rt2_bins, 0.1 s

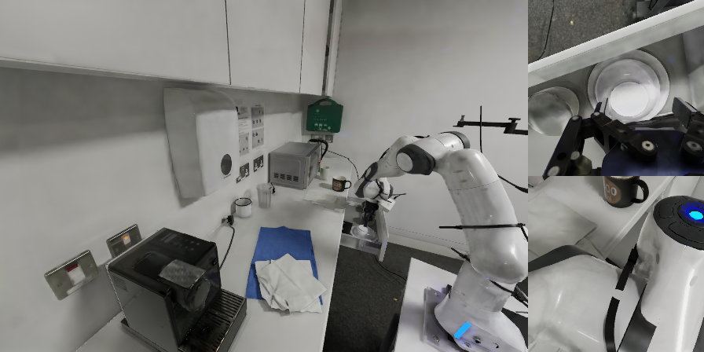R 403 -408 -106, -1 1 -100, 5 100 1, 87. Camera 228 782 606, 60 -71 -36, -76 -65 0

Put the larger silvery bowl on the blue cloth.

0 128 129 128 128 129 127 2
